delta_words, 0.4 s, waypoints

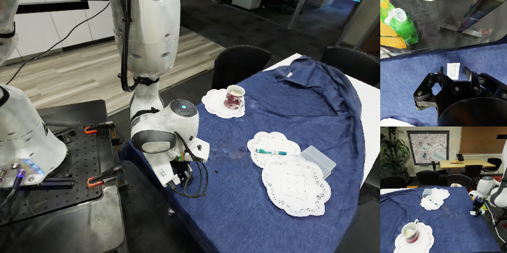R 13 667 377, 0 100 0, -55 0 84, 66. Camera 677, 6 72 69, 100 -9 0

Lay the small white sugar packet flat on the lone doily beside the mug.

R left 1 tipaway 0 close 60
